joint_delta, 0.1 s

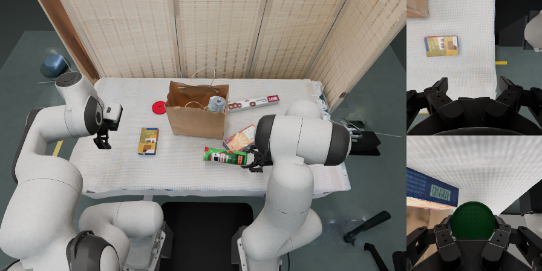R joints 24 21 -42 -149 77 101 -35, 363 -179 80, 8 88 -46, -100 7 -4, 64. L joints 8 -43 13 -152 8 111 59, 306 378 319, 2 -1 -100, -100 -2 -2, 85. Camera -122 -13 1114, 50 3 -86, 8 -100 0

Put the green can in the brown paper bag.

R559357491480425607554460
